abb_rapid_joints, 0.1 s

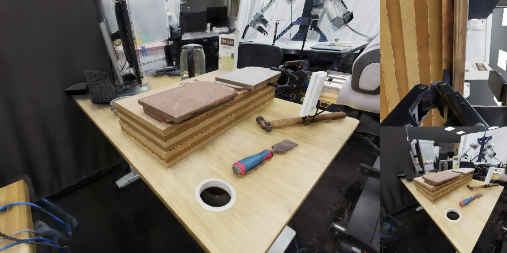R joints 0 20 -30 -156 146 88 -78, 527 -141 159, 99 11 2, -2 -2 100, 54. Camera 164 513 357, 70 -51 -50, -61 -79 -4
MoveAbsJ [-0.2,20.5,-29.6,-155.9,146.3,88.2,-78.2], vmax, fine, tool0;
g_MoveTo 54.5;

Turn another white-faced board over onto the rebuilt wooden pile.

MoveAbsJ [-0.8,23.0,-29.0,-153.5,146.1,88.6,-78.4], vmax, fine, tool0;
g_MoveTo 54.0;
